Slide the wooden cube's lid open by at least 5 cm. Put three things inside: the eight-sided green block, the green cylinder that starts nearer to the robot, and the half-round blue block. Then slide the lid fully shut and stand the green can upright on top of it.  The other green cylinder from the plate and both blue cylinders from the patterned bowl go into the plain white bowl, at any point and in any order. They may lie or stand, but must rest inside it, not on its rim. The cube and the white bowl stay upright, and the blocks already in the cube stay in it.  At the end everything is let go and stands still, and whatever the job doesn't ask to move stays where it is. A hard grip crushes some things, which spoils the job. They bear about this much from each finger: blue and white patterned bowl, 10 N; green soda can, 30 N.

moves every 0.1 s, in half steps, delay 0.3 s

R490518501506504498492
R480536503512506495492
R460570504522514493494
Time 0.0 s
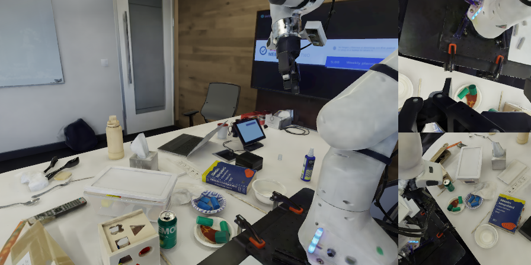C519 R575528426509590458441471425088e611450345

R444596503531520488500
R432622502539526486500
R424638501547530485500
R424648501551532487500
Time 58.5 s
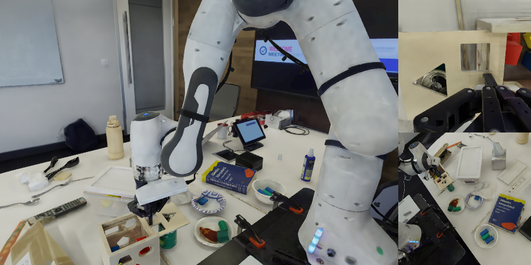C519 R468627395498600501415499447000e535470389

R502508498498496494500
R504508498498496494500
R504508498498496494500
R504508498498496494500
R504508498498496494500
R504508498498496494500
R504508498498496496500
R504508498
R504508498
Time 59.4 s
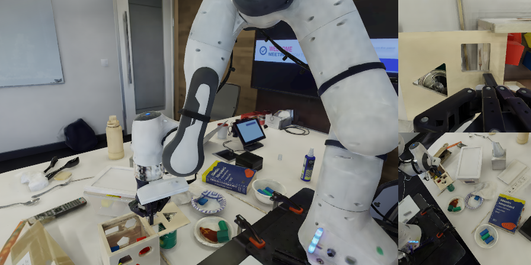C519 R468627395498600501415499447000e535470389

R504508498
R504488498
R504468498
R519452521500488498540
R533438546504478502540
R562444590508474504537
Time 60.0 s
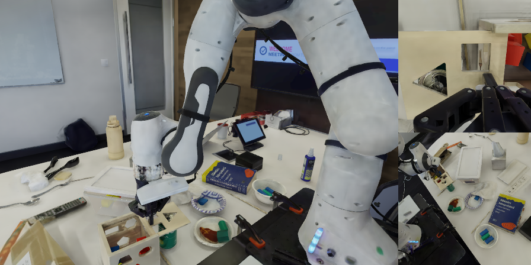C519 R468627395499600501416500446000e535469390

R591454621510474503528
R609472640510476503518
R615484645508478506509
R613492643508480508500
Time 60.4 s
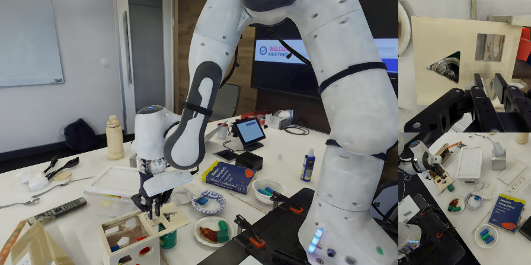C519 R472623401499600502421501438026e539467392

R609496640506480508500
R605502638508478508500
R600508636508478506500
R596524632508476506500
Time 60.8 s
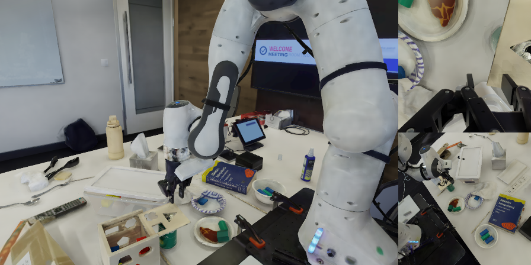C519 R488624424498600506428503431040e547465399

R590538629508474506500
R573554616508472508500
R557566607510472507500
R535574580510472505500e459576551
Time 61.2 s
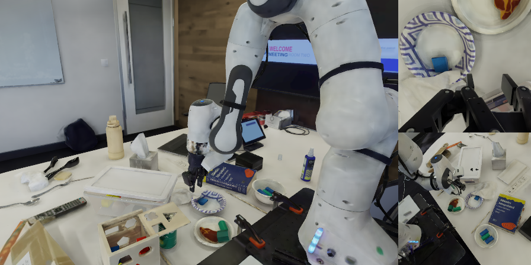C519 R505626444497599510435505424040e553467407

R515576557510474505500
R496562536508478504500
R485546523508482504500
R481522517506488504500
